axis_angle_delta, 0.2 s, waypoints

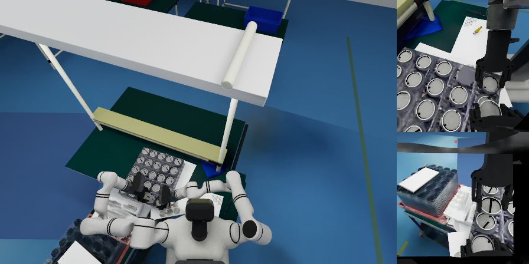R 205 239 93, -1 63 -78, 100 1 0, 52. L 228 308 140, -1 -43 -90, -100 1 1, 47. Camera -123 14 1387, 55 0 -84, 1 -100 1

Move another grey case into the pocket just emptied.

right position: 0.0 0.0 0.0; rotation: 0.94 -0.33 0.09 0.4; gripper: 3.7
left position: 0.0 0.0 0.0; gripper: 3.7
